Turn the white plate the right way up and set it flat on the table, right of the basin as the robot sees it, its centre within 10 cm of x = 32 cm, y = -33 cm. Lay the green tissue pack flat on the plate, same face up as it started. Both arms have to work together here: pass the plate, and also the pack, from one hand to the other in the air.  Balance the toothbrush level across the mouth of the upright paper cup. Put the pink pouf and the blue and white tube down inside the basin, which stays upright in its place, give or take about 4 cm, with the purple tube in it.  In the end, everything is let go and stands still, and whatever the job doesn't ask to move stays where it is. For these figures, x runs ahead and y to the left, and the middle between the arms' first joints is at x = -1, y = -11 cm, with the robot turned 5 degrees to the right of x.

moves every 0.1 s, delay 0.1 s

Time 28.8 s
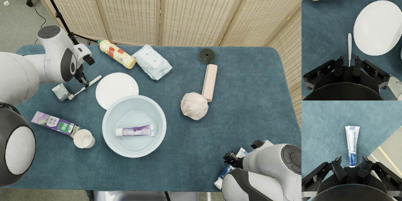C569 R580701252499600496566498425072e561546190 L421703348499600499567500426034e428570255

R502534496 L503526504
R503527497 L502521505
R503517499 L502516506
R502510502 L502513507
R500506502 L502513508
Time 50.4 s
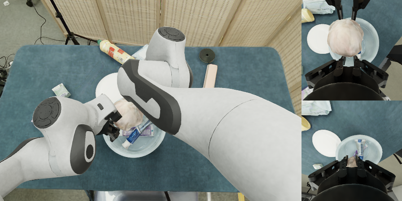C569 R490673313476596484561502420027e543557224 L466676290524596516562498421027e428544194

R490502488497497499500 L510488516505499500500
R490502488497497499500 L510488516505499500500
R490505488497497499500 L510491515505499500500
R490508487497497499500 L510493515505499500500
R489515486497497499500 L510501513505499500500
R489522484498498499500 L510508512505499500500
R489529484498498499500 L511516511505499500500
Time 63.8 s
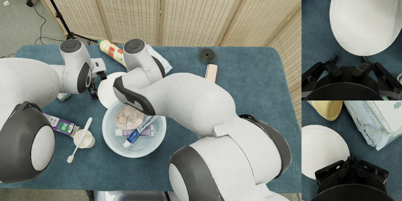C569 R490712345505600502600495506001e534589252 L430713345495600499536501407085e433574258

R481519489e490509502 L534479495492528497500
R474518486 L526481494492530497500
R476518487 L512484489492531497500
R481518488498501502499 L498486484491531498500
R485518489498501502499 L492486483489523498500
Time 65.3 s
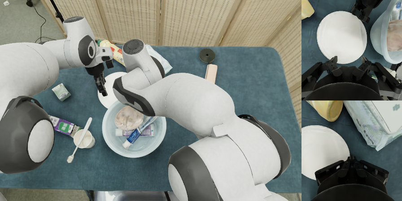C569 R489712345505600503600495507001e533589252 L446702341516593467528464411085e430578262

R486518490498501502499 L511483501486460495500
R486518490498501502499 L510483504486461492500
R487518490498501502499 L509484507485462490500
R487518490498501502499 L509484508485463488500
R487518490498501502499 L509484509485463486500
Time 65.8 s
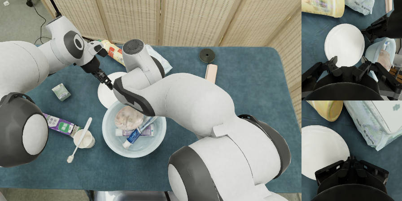C569 R489712345505600503600495507001e533589252 L451699345546584471565446446085e425580263

R487518490498501502499 L511482506485469484500
R487518490498501502499 L512480503486475482500
R487518490498501502499 L512477499487483480500
R487518490498501502499 L512475497488489479500
R487518490498501502499 L510477496490494481500
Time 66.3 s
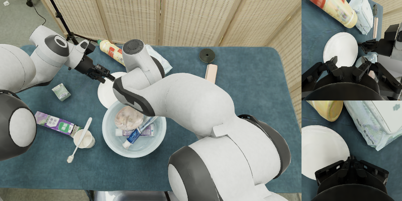C569 R489712345505600503600495507001e533589252 L454696348569569479564428475085e419583264

R487518490498501502499 L509480497491497485500
R487518490498501502499 L508484497494499490500
R487518490498501502499 L508487496495501494500
R487518490498501502499 L508488495496501497500
R487518490498501502499 L507488495497502498500
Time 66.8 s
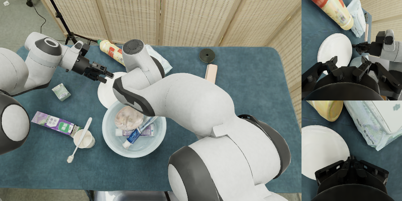C569 R489712345505600503600495507001e533589252 L455693349580556480554417483085e414587266

R487518490498501502499 L506488494497502499500
R487518490498501502499 L505488494497502499500
R487518490498501502499 L503490495497502500500
R487518490498501502499 L502493495
R487518490498501502499 L500496496
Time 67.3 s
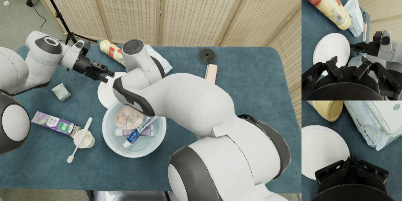C569 R489712345505600503600495507001e533589252 L456690348581554478552416484085e414587266

R487518490498501502499 L499498496
R487518490498501502499 L499499496
R487518490498501502499 L499500497
R487518490498501502499 L499500497
R487518490498501502499 L500500497
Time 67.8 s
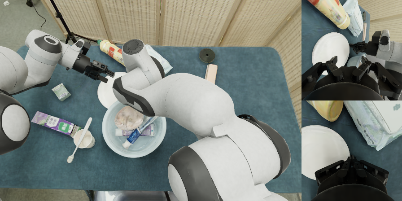C569 R489712345505600503600495507001e533589252 L456690348581554477552416484085e414587266

R487518490498501502499 L500501498
R487518490498500502499 L499501498
R487518490498500502499 L499502498
R487518490498500502499 L499501498
R487518490498500502499 L499501498
R487518490498500502499
R487518490498500502499
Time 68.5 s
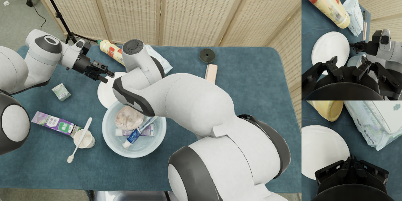C569 R489712345505600503600495507001e533589252 L456690347580555476552416484085e414586265

R487518490498501502499
R487518490498501502499
R487518490498501502499
R487518490498500502499
R488518490498500502499
R488518490498500502499 L492497503502500501500
R488518490498501502499 L484493505503501501500
R488518490498501502499 L474495504511506508500
R488518490498501502499 L467498503518511514500
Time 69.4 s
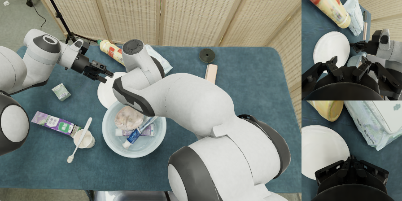C569 R489712345505600503600495507001e533589252 L454689347579556477554417483085e415585265

R488518490498500502499 L468505500525518520500
R488518490498500502499 L472511495529522525500
R488518490498500502499 L477516491529527527500
R488518490498500502499 L479519487527529529500
R488518490498500502499 L479520486524531529500
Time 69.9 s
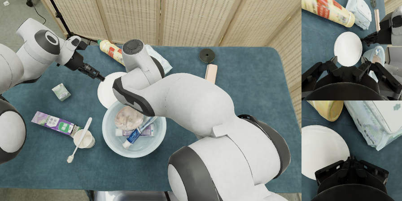C569 R489712345505600503600495507001e533589252 L442693349555582483565445447085e419577260

R488518490498500502499 L477520486522533530500
R488518490498500502499 L475520486519534530500
R488518490498500502499 L474520487517535531500
R488518490498501502499 L478522488513531527500
R488518490498500502499 L481524489509527524500
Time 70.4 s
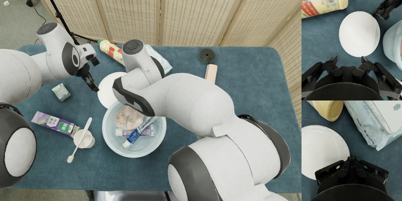C569 R489712345505600503600495507001e533589252 L432701345509599495546491412085e430570255

R488518490498500502499 L488526492505518515500
R488518490498500502499 L492527495503511508500
R488518490498500502499 L495525500501505504500
R488518490498500502499 L494525503501503502500
R488518490498501502499 L495523506
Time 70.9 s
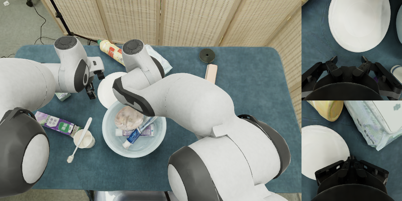C569 R489712345505600503600495507001e533589252 L429707342497600498533500406085e434569254

R488518490498500502499 L496522508
R488518490498500502499 L497520509
R488518490498501502499 L497519511
R488518490498500502499 L497518514
R488518490498500502499 L496518516
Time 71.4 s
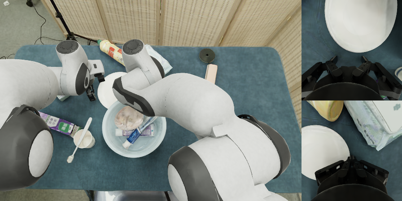C569 R489712345505600503600495507001e533589252 L429711342496600499533500406085e434571256

R488518490498500502499 L496517516
R488518490498500502499 L497516516
R488518490498500502499 L497515514
R488518490498500502499 L498513513
R488518490498501502499 L498512512
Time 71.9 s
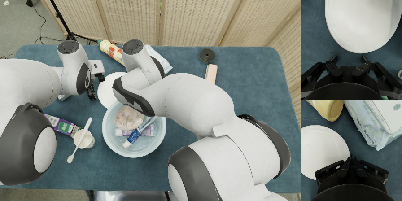C569 R489712345505600503600495507001e533589252 L428713343495600499533500405085e434573257

R488518490498501502499 L498511511
R488518490498500502499 L498511511
R488518490498500502499 L498511510
R488518490498500502499 L499509508
R488518490498500502499 L499509506
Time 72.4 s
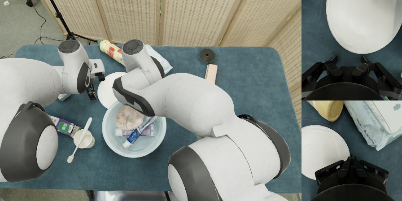C569 R489712345505600503600495507001e533589252 L428714345495600499532501405085e434574258

R488518490498500502499 L499509505
R488518490498500502499 L499509504
R488518490498500502499 L499509503
R488518490498500502499 L501509504
R488518490498500502499 L503509504
R488518490498500502499 L506508504
R488518490498500502499 L510508505
R488518490498500502499 L513508505
R488518490498500502499 L517508504
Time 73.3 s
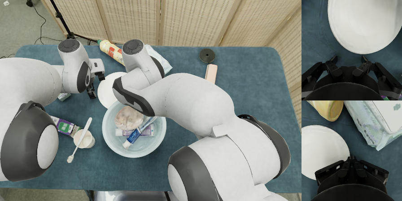C569 R489712345505600503600495507001e533589252 L428714346495600500531501405085e434575259

R488518490498500502499 L520508504
R488518490498500502499 L523508503
R488518490498500502499 L525508501
R488518490498500502499 L526508500
R488518490498500502499 L530508501
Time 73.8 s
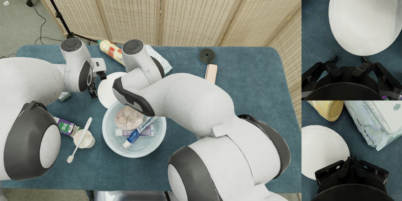C569 R489712345505600503600495507001e533589252 L429714347495600500530501405085e435575259

R488518490498500502499 L533508501
R488518490498500502499 L536507501
R488518490498500502499 L538507501499497499500
R488518490498500502499 L538502500499497499500
R488518490498500502499 L539497498499496498500
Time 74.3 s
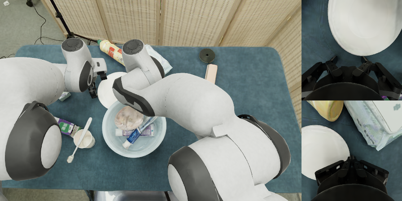C569 R489712345505600503600495507001e533589252 L429714347494600500529502404085e435575259

R488518490498500502499 L539489496499497498500
R488518490498500502499 L539482495499497498500
R488518490498500502499 L543479495497502497500
R488518490498500502499 L546477495496508497500
R487518490498500502499 L550478497494516496500
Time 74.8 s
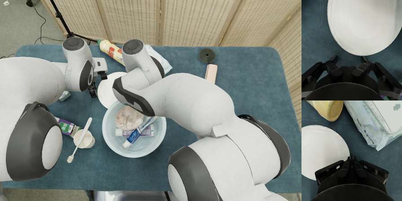C569 R489712345505600503600495507001e533589252 L430713347493600499526501404085e436575259

R487518490498500502499 L553479498493522495500
R487518490498500502499 L551482496492526494500
R487518490498500502499 L549484493492527492500
R487518490498500502499 L545486490492526492500
R486518490498500502499 L541487488492524491500
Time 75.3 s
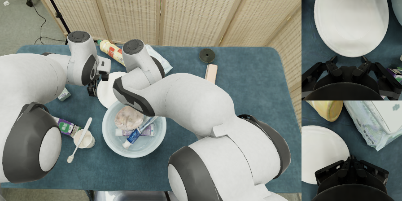C569 R489712345505600503600494506001e533589252 L434710346492599492492491401085e435575259

R486518490498500502499 L538484489490515493500
R486518490498500502499 L537483487487508494500
R486518490498500502499 L539482485484501496500
R486518490498500502499 L540484486482495496500
R486518490498500502499 L544487488483485495500
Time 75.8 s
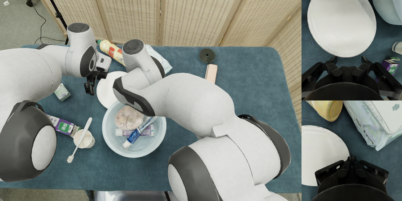C569 R489712345505600503600494506001e533589252 L434705345493598482484481403085e434575259

R486518490498500502499 L547490490484476494500
R486518490498500502499 L550492491486467493500
R486518490498500502499 L551493491487463493500
R486518490498500502499 L551492491487460492500
R486518490498500502499 L551490491487459492500
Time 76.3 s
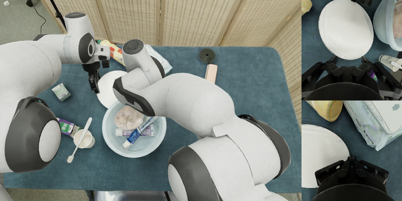C569 R489712345505600503600494506001e533589252 L438701344504595469516468407085e433579262

R486518490498500502499 L550489493486459490500
R486518490498500502499 L549488496485460488500
R486518490498500502499 L548487499484461485500
R486518490498500502499 L547487502484462483500
R486518490498500502499 L546486504484463481500
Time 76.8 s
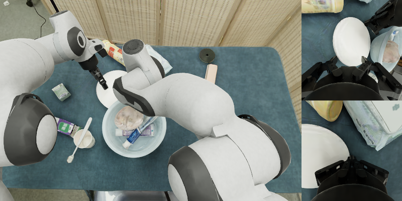C569 R489712345505600503600494506001e533589252 L445699346529590467556456430085e429581264

R486518490498500502499 L545485505484464480500
R486518490498500502499 L542482503484470479500
R486518490498500502499 L538480502484476478500
R486518490498500502499 L533476500484483476500
R486518490498500502499 L528474499485488475500
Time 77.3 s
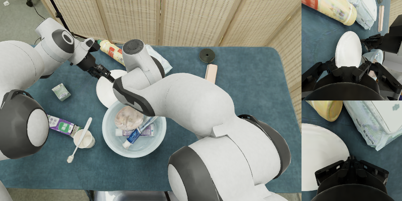C569 R489712345505600503600494507001e533589252 L454696348562573472565432466085e423585266

R487518490498500502499 L523476500488492478500
R490518491498501502499 L517478501491494482500
R494518493498501502499 L514481502493497488500
R496518493498502502499 L514483501495498492500
R497518493497502502499 L513484501496499495500
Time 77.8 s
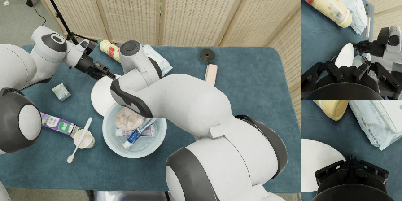C569 R486712345505600504600495507001e532589252 L456694348576559472554419477085e417589268

R497518493497502502499 L513484500496499496500
R497518493497501502499 L512484500496500496500
R497518493497501502499 L510487499497500496500
R497518493497501502499 L507492499498500497500
R497518493497501502499 L504497499
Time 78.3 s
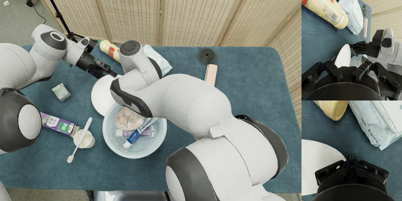C569 R486712345505600504600495507001e532589252 L459690348578555470551417479085e417590268

R497518493497501502499 L503500499
R497518493497501502499 L502501499
R497518493497501502499 L501501499
R497518493497501502499
R497518493497501502499
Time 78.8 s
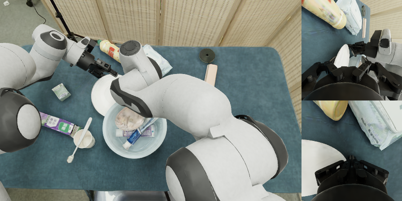C569 R486712345505600504600495507001e532589252 L460690348578554470551416480085e417590268

R497518493497501502499
R497518493497501502499
R497518493497501502499 L500501498500502501500
R497518493497501502499 L499501497500504501500
R497518493497501502499 L499501495500508501500
R497518493497501502499 L498502493501512501500
R497518493497501502499 L496503492501516501500
R497518493497501502499 L495504492502518501500
R497518493497501502499 L495505493502519501500
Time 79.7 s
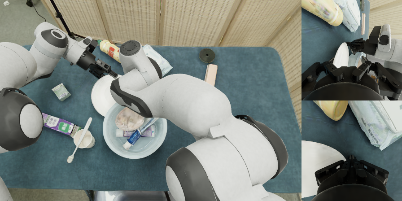C569 R486712345505600504600495507001e532589252 L460689346576553463548415476085e417592269

R497518493497501502499 L494505494502519502500
R497518493497501502499 L494505495502519502500
R497518493497501502499 L494505496502519502500
R497518493497501502499 L494505498502516501500
R497518493497501502499 L495505499503513501500
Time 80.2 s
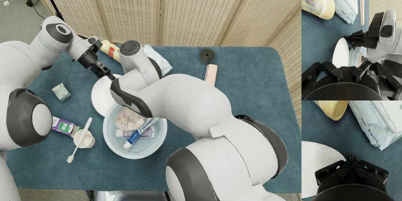C569 R486712345505600504600495507001e532589252 L458689342567553448542415468085e418599272

R497518493497501502499 L496505501503509501500
R497518493497501502499 L496504502503506501500
R497518493497501502499 L497503502503505501500
R497518493497501502499 L498502502502504501500
R497518493497501502499 L498502502502504502500
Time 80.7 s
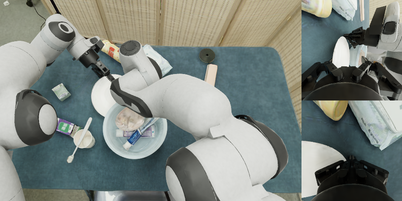C569 R486712345505600504600495507001e532589252 L457689342564553444539415465085e419603273

R497518493497501502499 L499502502502503502500
R497518493497501502499 L499502501
R497518493497501502499 L500501500
R497518493497501502499
R497518493497501502499
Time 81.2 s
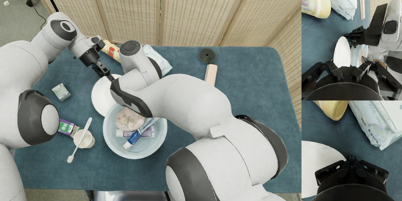C569 R486712345505600504600495507001e532589252 L457690342561555443539416462085e419604274

R497518493497501502499
R497518493497501502499
R497518493497501502499
R497518493497501502499 L499501500500499500460
R497518493497501502499 L499501500500499500460
R497518493497501502499 L500500500500499500460
R497518493497501502499 L501500500500500499460
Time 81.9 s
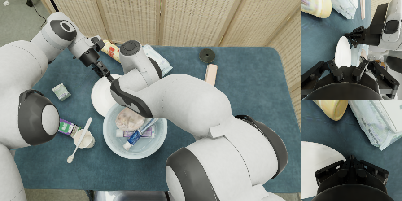C569 R486712345505600504600495507001e532589252 L457690342561555443540417462067e419604274

R497518493497501502499 L501500500500500499460
R497518493497501502499 L501500500500500499460
R497518493497501502499 L501499500500499500460
R497518493497501502499 L501499500500499500467
R497518493497501502499 L501499500500499500477
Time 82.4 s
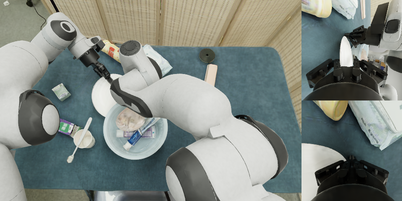C569 R486712345505600504600495507001e532589252 L457690342561555443540417462018e419604274

R497518493497501502499 L501499500500499500487
R497518493497501502499 L502499501500500500489
R496518493497501502499 L502499501500500499489
R496518493497501502499 L502499501500500499489
R496518493497501502499 L502499501
R496518493497501502499 L502499501
R496518493497501502499 L502499501
R496518493497501502499 L502499501
R501512493497501502499 L499496502500497499490
R506505494497501502499 L495494504500495499490
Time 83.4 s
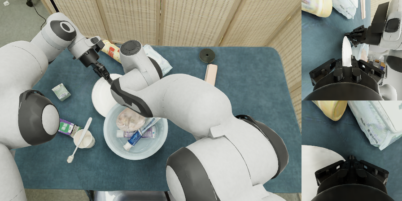C569 R487712345505600504600495507001e533589252 L457690342561555443540416462011e419604274

R517488491497504505499 L486486508500489500490
R525470488498506509499 L476480511501484500490
R526452480497512518499 L465474515501478501491
R527437473497518525499 L455469513500474502492
R526429464496523531499 L455459507499475501492
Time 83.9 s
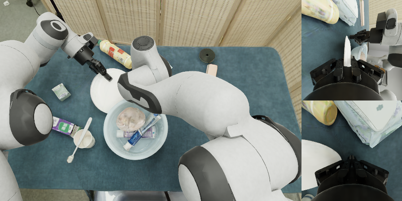C569 R492703344491600502599509494001e541581248 L451686348571555456544416468008e415599271

R525429458495526535499 L459452502500477500492
R523432453492527536499 L472436494505486497492
R522436451490527536499 L485424488509493494492
R521438452487526536499 L497412481517502491492
R520438454484525536499 L505406475524509488492
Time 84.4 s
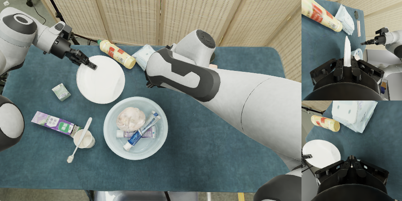C569 R498679335450587503579547460001e558565236 L441669352580553472545416469008e410586264

R518437454481522537499 L510408468530514485492
R517435457480520538499 L511413463533517483492
R515437461480517536499 L510426461535518482492
R513439464480515535499 L509436461536518481492
R508451472485511528499 L508449463538517481492
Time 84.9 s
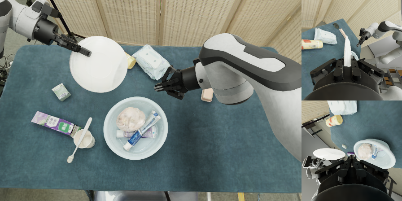C569 R505655320415552504532558426001e566555221 L446636345586547478517434427008e411568250

R504461479488509521499 L509457464538516481492
R499474487493505513499 L509467464539515482492
R496482492497503508499 L510473464540515483492
R495486495499502505499 L510482464540514483492
R496487497500502504499 L510488464541513483492
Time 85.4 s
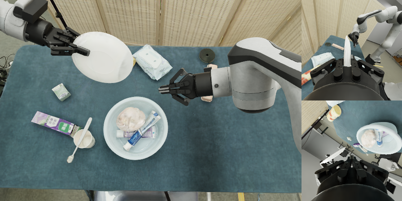C569 R507648315408539505519554418001e567553216 L451625337591537481488478403008e412560241

R498488498500502503499 L510498465541512483492
R499488498500501503499 L510506466542511484492
R500490498 L510520467542510485492
R500493499 L510531469542509485492
R500497499 L509544472539507487492
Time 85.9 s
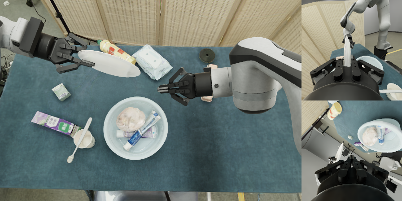C569 R506645315407536505517555418001e566552215 L455630327595526482474534410008e413557236

L508553474535505488492
L505547481527503490492
L503538486519502492492
L500521493511501495492
L498507498506501497492
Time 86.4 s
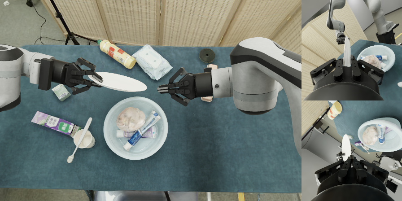C569 R506645314407536506516555418001e565552214 L459646321597521484474563426008e412558238

L497498500504500498492
L497495500
L497495500
L497495500
L497496500
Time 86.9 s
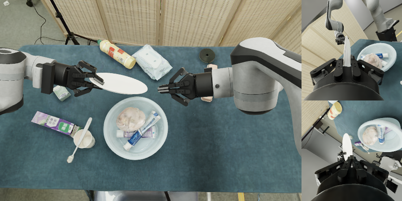C569 R506645315407536506516555418001e565552214 L459648320597520485475566429008e411559239

L498496499
L499497499
L500498499
L501498498
L500498498
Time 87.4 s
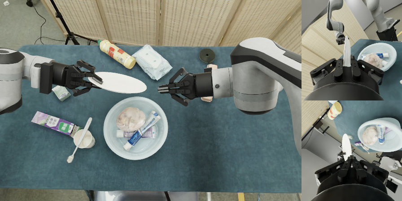C569 R506645314407536506516554418001e565552214 L458647321597519485476567429008e410559238

L500499498
hold
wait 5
R499500502501500500540
R497501501501500500540
R493502501501500500540
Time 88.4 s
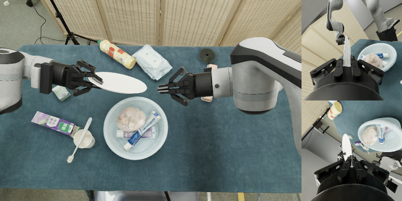C569 R506645315407536506516555418008e565552214 L458647320597519485476567429008e411559238

R488503501501500499534
R484505502501500499525
R480506503501500499517
R477509505501501498508
R474511506
